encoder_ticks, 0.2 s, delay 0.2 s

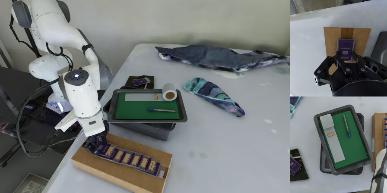R joints -11 12 -25 -114 8 129 -40, 501 -341 103, 5 -1 -100, 3 100 -1, 56. Camera 805 -671 714, -25 73 -64, 95 32 0
1921,2184,1767,747,2144,3510,1593,56

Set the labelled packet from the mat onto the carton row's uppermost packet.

1915,2185,1768,750,2164,3517,1580,45
